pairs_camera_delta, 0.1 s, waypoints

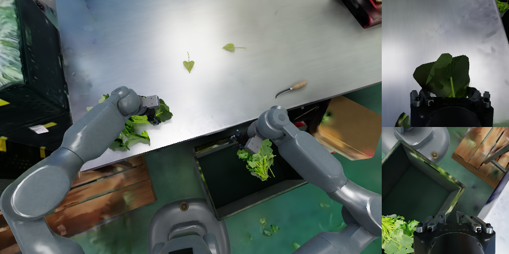R 188 84 875, -27 31 91, -79 -61 -3, 25. L -153 -63 928, 24 8 97, 16 98 -12, 75. Camera 899, 2 -28 -96

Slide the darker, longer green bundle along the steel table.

R: position x=+0 y=+0 z=+0 rotation rx=-0.1 ry=+0.0 rz=+0.0 grip=+1 | L: position x=+1 y=+7 z=+2 rotation rx=-1.0 ry=+0.1 rz=+0.0 grip=+26
